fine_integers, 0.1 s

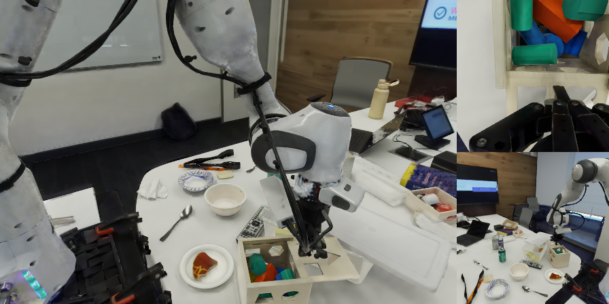R 523 -208 159, -2 0 -100, 41 91 0, 0. Camera 137 -514 651, 46 76 -45, 86 -51 0
52301,-20780,15875,-6488,-30570,11,39

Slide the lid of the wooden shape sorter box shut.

53223,-21044,14262,-6711,-30681,-92,0
